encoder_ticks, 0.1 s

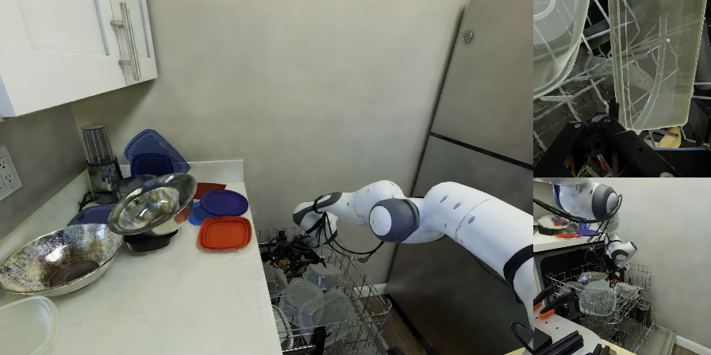R joints 2 86 11 -53 44 132 -2, 706 233 -288, 0 67 -74, 46 66 59, 65. Camera -98 522 528, 88 -25 -41, -27 -96 2
2071,3021,2175,1443,2550,3552,2031,65

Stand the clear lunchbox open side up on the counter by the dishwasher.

2050,2856,2183,1254,2569,3569,2021,26
